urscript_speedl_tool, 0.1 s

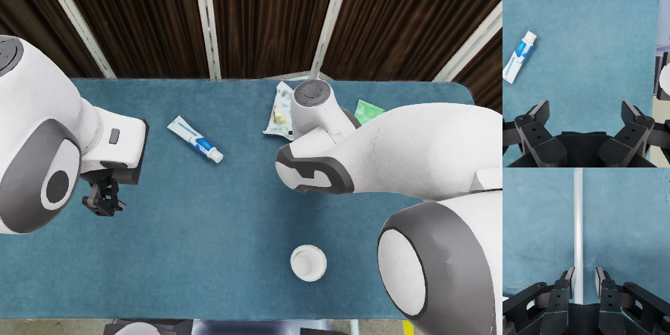R 178 842 349, 17 98 -1, -1 -1 -100, 25. L -221 555 185, 3 100 0, -7 0 -100, 85. Camera 872, 1 93 36, 100 -1 0

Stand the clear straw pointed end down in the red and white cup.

speedl(in_tool([0.001, -0.004, -0.009, 0.00, 0.00, 0.00]), a=5) # right
rq_move(222) # right
speedl(in_tool([0.000, 0.000, 0.000, 0.00, 0.00, 0.00]), a=5) # left
rq_move(0) # left
